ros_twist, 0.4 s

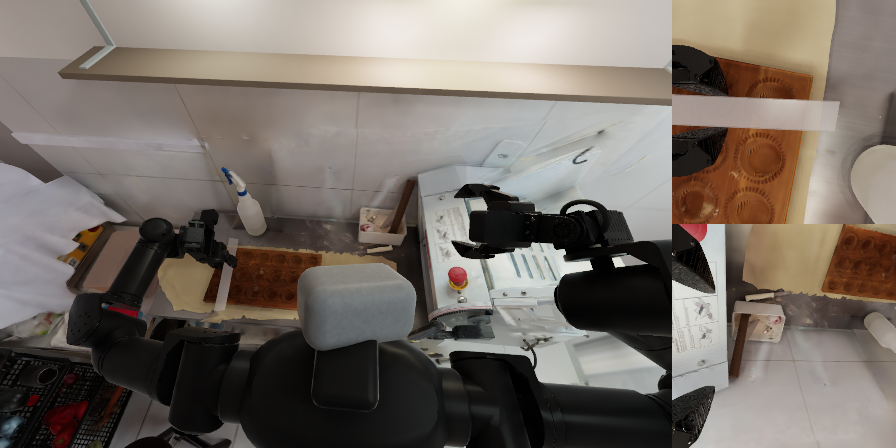R 347 -220 467, 58 35 -73, 77 3 63, 91. L 381 446 43, 13 -3 -99, 16 -99 5, 30. Camera -18 10 942, 57 5 -82, 8 -100 0

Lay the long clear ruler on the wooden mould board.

right_twist: {linear: {x: 0.000, y: 0.000, z: 0.000}, angular: {x: 0.00, y: 0.00, z: 0.00}}
right_gripper: {position: 0.092}
left_twist: {linear: {x: 0.001, y: -0.001, z: -0.008}, angular: {x: 0.00, y: 0.00, z: 0.00}}
left_gripper: {position: 0.048}
